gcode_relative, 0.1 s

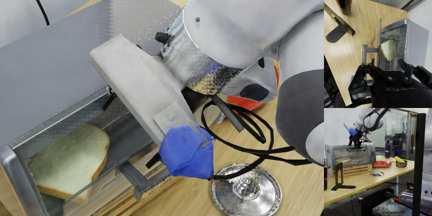R 524 186 219, 48 13 -87, 87 -18 45, 88. Camera 259 504 668, 40 -60 -69, -83 -56 0

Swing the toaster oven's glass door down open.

G91 G1 X-10.1 Y2.5 Z-9.7 A-0.1 B-0.8 C0.0 S88.0
